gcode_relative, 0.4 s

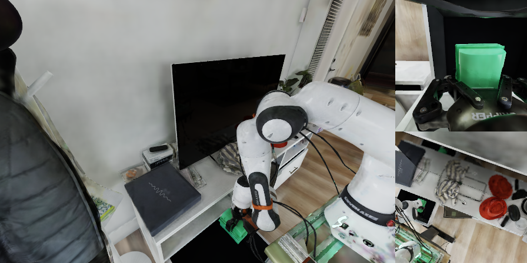R 273 221 359, -2 -1 -100, -18 98 0, 77. Camera -28 632 1222, 75 -41 -52, -47 -88 2

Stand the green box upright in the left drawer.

G91 G1 X0.6 Y-0.2 Z-57.6 A0.0 B0.0 C0.0 S37.8
